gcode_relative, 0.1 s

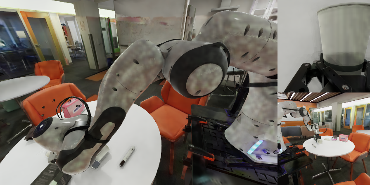R 654 235 12, -5 -27 -96, -98 19 0, 68. Camera 294 451 587, 33 -81 -48, -93 -36 -4

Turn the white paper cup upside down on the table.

G91 G1 X-2.5 Y-13.1 Z-0.2 A-2.7 B0.5 C0.1 S68.9
